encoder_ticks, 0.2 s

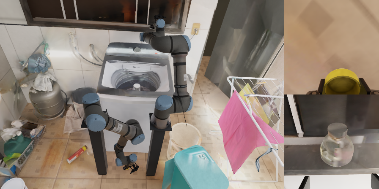R joints -78 -125 -74 -13 79 6, 909 -237 1184, 85 0 -53, 0 -100 1, 87. L joints 200 -226 -62 11 104 63, 19 -4 69, 19 19 -96, -71 70 0, 51. Camera -937 -41 1996, 73 -4 -68, 0 -100 6
1165,624,1207,1895,2952,2116,87,4322,-526,1346,2173,3228,2765,51

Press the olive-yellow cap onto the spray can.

1165,624,1207,1895,2952,2116,88,4303,-523,1342,2163,3224,2788,11
